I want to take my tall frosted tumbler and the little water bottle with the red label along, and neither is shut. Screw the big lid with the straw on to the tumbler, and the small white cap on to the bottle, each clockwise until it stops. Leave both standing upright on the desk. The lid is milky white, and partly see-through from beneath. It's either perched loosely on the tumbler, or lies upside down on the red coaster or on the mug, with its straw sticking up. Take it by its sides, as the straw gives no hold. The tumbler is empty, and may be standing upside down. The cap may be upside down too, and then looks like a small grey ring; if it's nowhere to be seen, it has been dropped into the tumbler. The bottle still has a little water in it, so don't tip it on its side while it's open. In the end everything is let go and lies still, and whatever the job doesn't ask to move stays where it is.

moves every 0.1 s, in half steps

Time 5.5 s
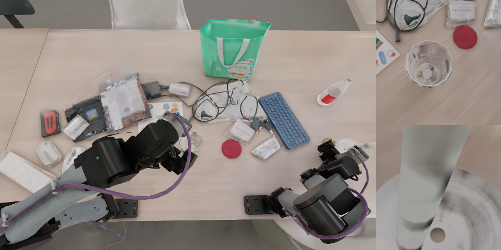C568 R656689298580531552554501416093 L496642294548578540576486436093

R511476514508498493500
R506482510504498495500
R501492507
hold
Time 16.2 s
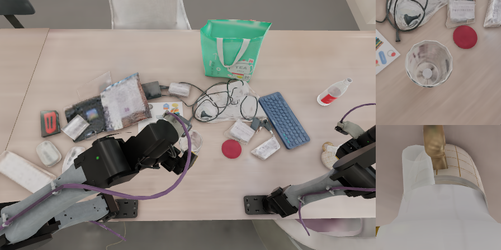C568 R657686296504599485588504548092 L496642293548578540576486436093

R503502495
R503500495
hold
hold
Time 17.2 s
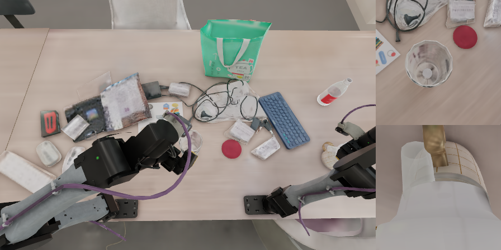C568 R658686296504599485588504547090 L496642293548578540576486436093

R499498502500500500493
R499500502500500500493
R499500502500500500493
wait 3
R499472502 L504496502495498496500
R500446500 L505494503494496490500
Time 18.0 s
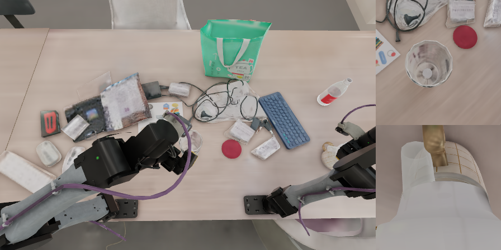C568 R658685296505599485588503547090 L496642293548578540576486436093

R495408502 L509488504489492481500
R487382500503500504490 L513484506483490474500
R430396511516500514490 L514480509481488469500
R378422524530500525490 L517478510480486466500
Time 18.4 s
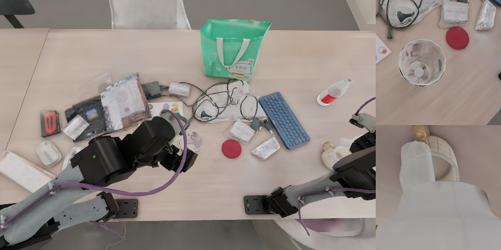C568 R658669298509599492588496547090 L497641293553577536576476440093

R329450539543498536490 L522476510480486464500
R308464555554496541490 L524474511480486464500
R306474563561496544490 L525474512480486462500
R315478569567496545490 L525472512480488462500
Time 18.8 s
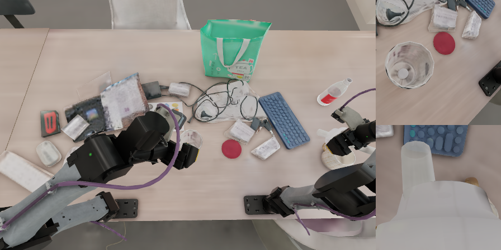C568 R634663302497599512586497550090 L498640293560573533576462447093

R323476580572492545490 L525472512480488462500
R327472589577488543490 L524468514480488462500
R330464592581478543490 L524468514480488462500
R332460593583470544490 L524466514481488460500
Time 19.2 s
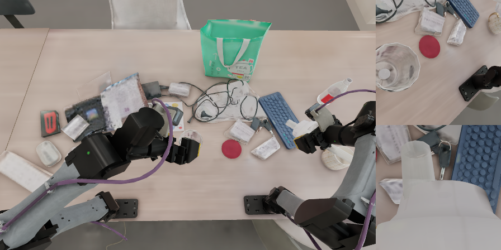C568 R602662310475586543581494558090 L501638294568567529572445458093

R333452587583458544490 L523466513481488460500
R330444579584450542490 L524464511481488460500
R328436560581440540490 L526464515481488460500
R327428544580434538490 L528464515483488461500
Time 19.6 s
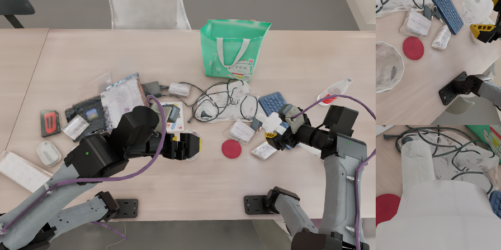C568 R575659317448562559565484574090 L503636294576560527565431468093

R329420525578430537490 L531468519484488464500
R330418508574426535490 L533470520486488465500
R334412486571424536490 L534474521490490469500
R336406469571422536490 L536478522492492474500
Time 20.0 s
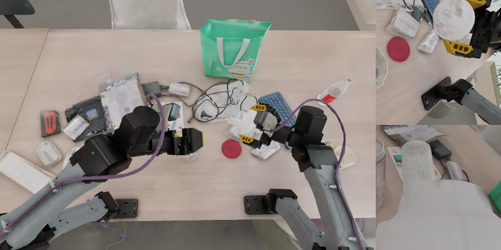C568 R548654316420536548538467587090 L507635295580553527559422478093

R341402447571422538490 L536482522499496479500
R346398434571422538490 L539488521501498485500
R377406437561434535490 L539500521501500489500
R404420446550448530490 L539508521499500493500
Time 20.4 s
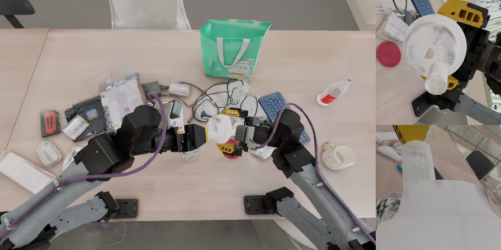C568 R525644306403513521511447584090 L510634297582549528555419479093

R446444470534468523490 L533506518501500494500
R472462485522482515490 L525502516501500494500
R487476494513490510490 L520498514501498494500
R491486496507492508490 L518500513
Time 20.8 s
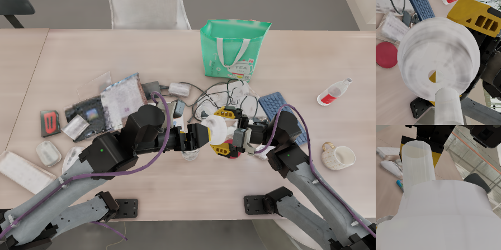C568 R521639304401505515508439579090 L511634297583549528554419480093

R493492497505492504490 L518502513
R493494497503492504490 L516502514
R493496497501494503490 L514502513
R495494497 L509500509
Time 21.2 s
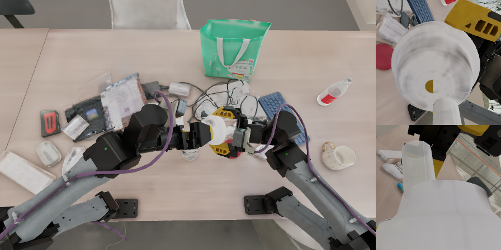C568 R520639303401504512507438578090 L513635298584547528553418480093

R498494499 L504498506
hold
hold
hold
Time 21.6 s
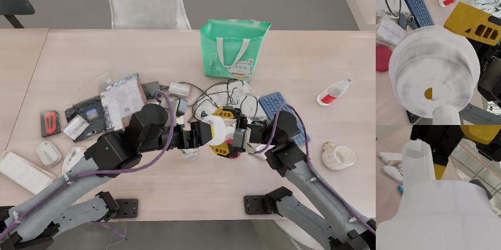C568 R520639303401503511507438578090 L514634299584546528553417480093

hold
L509510509500502500500
L517518519
L527522522
L530520516
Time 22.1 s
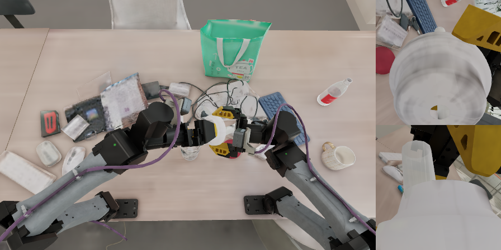C568 R520639303401503511507438578090 L516637301584547528553418480093

L531514510
L531510510
L531508508
L529510509
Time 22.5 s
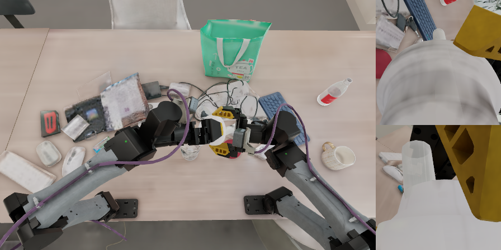C568 R520639303401503511507438578090 L521640303584547526552417480093

L519508507
L509500504
L503496504
L501496503
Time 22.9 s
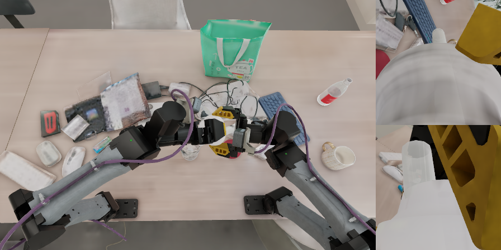C568 R520639303401503511507438578090 L523641303585547526552417480093

L501496503
L501496503
hold
hold
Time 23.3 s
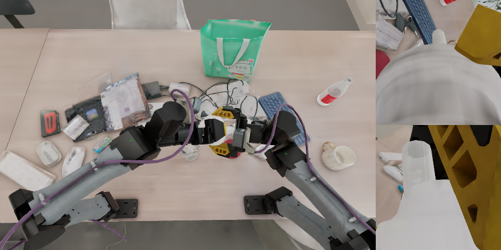C568 R520639303401503511507438578090 L523641303584547527552417479093

hold
hold
L500498500501502498494
L500496500501502498494
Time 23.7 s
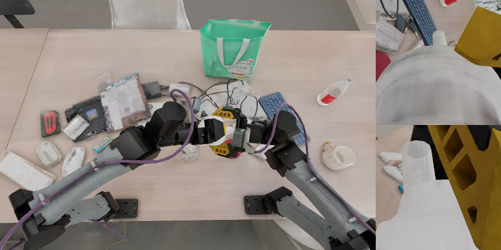C568 R520639303401503511506438579090 L523641303584547527553417480090

L500498500501502498488
L500498500499502497494
L500498500501502498494
L500498500501500498494
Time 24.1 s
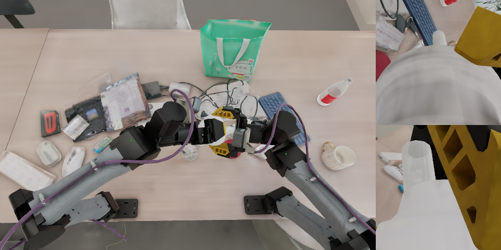C568 R520639303401503511506439579090 L523641303584547527553417480090

L500498500501500498504
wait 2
R500498500502500501514 L473492520493486501500
L444486540486474502500
R519496498 L400480561475452501500
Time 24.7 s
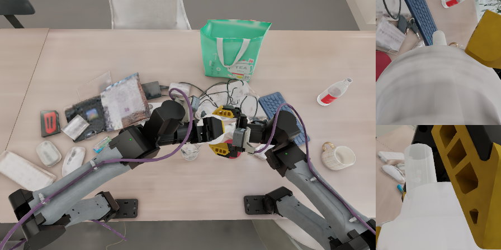C568 R520639303401503512507438578092 L522641304584547528553417482090

R538498494 L359470577466436502500
R564500486 L332454571464424501500
R577504477498494499500 L322444553465420499500
R573534472477492498500 L321452524461420497500
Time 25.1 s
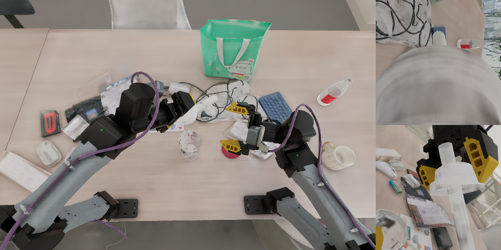C568 R530635305401501517512436576092 L498636320569552549551416517090

R563564470455490497500 L318468507457420497500
R534604474419492497500 L314482487454418498500
R511634476393494496500 L312486473453416496500
R478648481386496497500 L316490449454414494500
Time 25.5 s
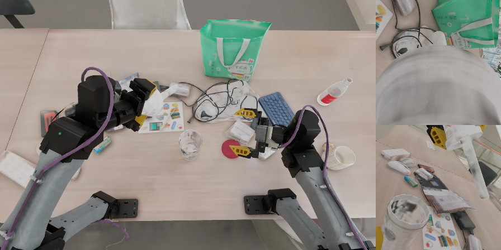C568 R536645304402508516512460591092 L471632324548560564533420550090

R457648488391500497500 L319490430455412492500
R447620490421502498500 L328494405459410489500
R451580501457506497500 L332496387459406487500
R471534510485508499500 L344502367460404486500
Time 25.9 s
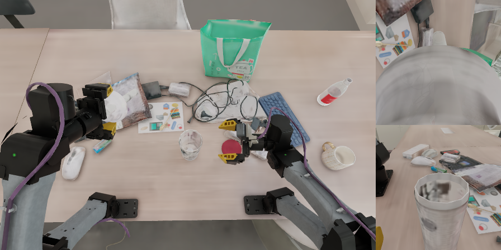C568 R528662302402515509509498600092 L445628316523567570499428569090

R486516511495508502500 L355504354459402485500
R497514505497506501500 L388510358462416487500
R498518499 L416516369466430488500
R498522495 L452522400472456493500
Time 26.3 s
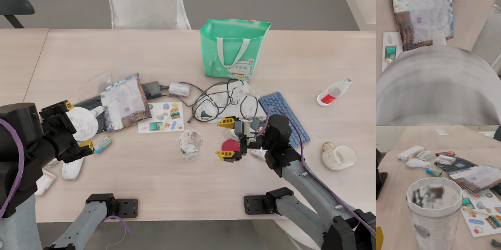C568 R527661304402514512512497599092 L429627303501574567465437569090

R499522493494500499500 L472520427478474496500
R501520494 L487514447483486499500
R500512496 L489510457487490500500
R499504497 L492506461490492502500
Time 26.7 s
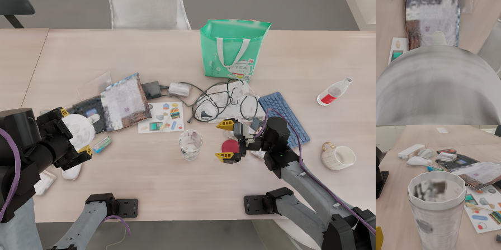C568 R527664303402515512512500599092 L427628299498577564459441570090

L491506463490494502500
L492504465490494502500
L496506471492496503500
L499508479492498503500
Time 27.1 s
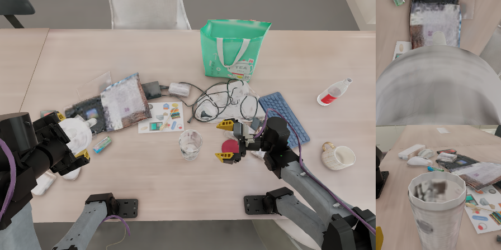C568 R527664303402515512512500599092 L426628296495578562458442570090

L501508489495500502500
L502506496
L504502502
L504502502
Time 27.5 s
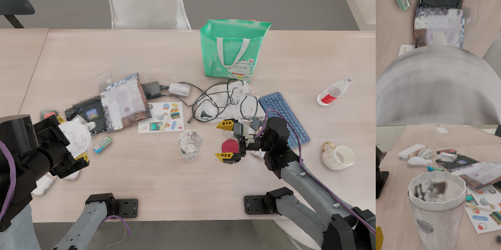C568 R527664303402515512512500599092 L425628294494579561457443570090

L503502504
hold
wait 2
R492520498
R486540498
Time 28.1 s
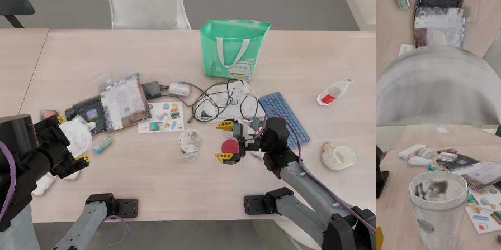C568 R527664303402515511511500599092 L425628294495579561458443571090

R474566499
R468574502
R458552509509504504500
R452524517514506507500
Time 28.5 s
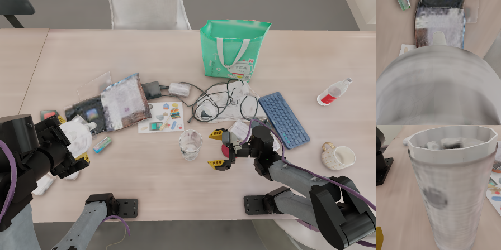C568 R521681299402519507509508599092 L425629294495580560458443571090

R446492525518508509500
R445480527518508509500
R444476529514508507500
R442476534512508508500
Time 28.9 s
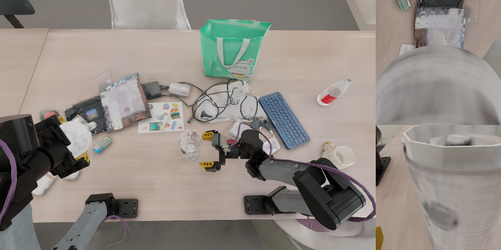C568 R513684299402519507508505600092 L425629294495579561458443571090

R443474537512508508500
R446476534510508507500
R465476528510508507500
R477476525510506507500
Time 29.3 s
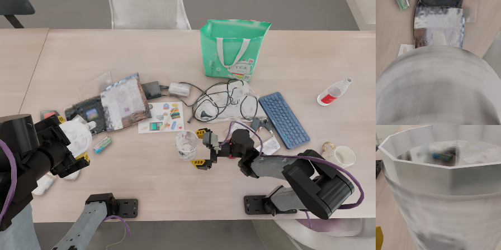C568 R506683301402518509510503599092 L425629295495579561458443570090

R490476522508506506500
R491478520508504506500
R490478517508502506500
R490478517506502505500
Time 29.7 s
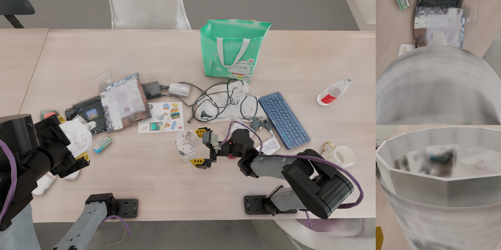C568 R506683302402517510511502599092 L425629295495579561458443570090

R491482514506502505500
R496488509
R498498504
hold
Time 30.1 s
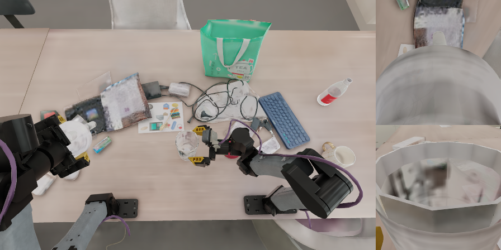C568 R505681304402515512512500599092 L425629295495579561458443570090

hold
R500500500500500500492
R500498500500500500492
R500498500500500500484
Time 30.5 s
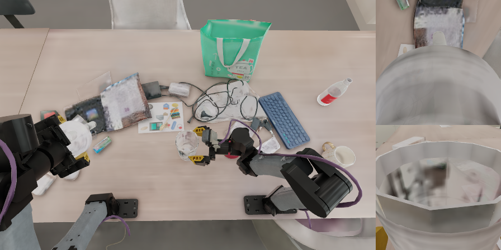C568 R505681304402515512512500599085 L425629295495579561458443570090

R500500500500500500484
R500500500500500500484
R500500500500500500492
R500500500500500500492
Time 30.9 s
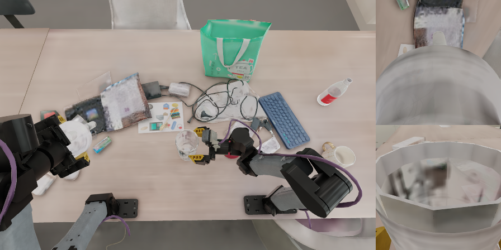C568 R505681304402515512512500599079 L425629295495579561458443570090

R500500500500500500492
hold
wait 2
R500500500500500500514
R500500500500500500514
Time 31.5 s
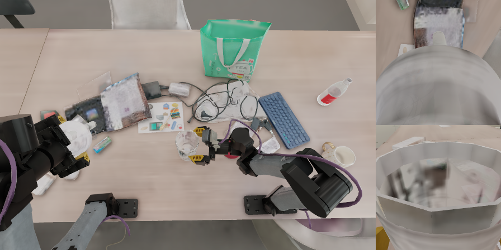C568 R505681304402515512512500599087 L425629295495579561458443570090

R500500500500500500510
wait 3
R496500500
R493500501
R487500500
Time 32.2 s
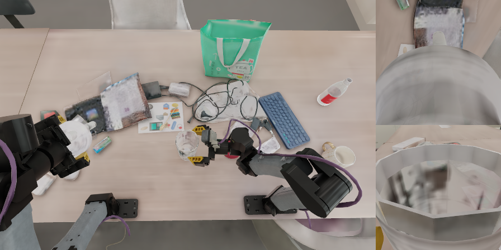C568 R504680304402515512512499599092 L425629295495579561458443570090

R484502501
R483504503
R485502504
R491502505
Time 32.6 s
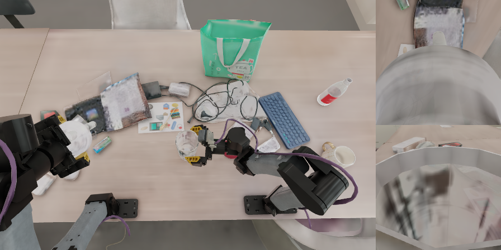C568 R501681304402515511511500599092 L425629295495579561458443570090

R496500503
hold
hold
R499502502498500499492
